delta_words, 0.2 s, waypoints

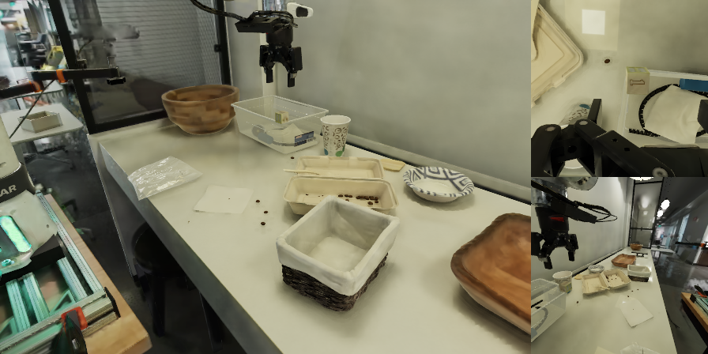R 32 188 952, -1 100 0, -64 -1 77, 88. Camera 413, -2 45 89, 100 5 0

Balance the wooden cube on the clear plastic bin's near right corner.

R right 3 down 3 away 1 tipaway 0 open 1
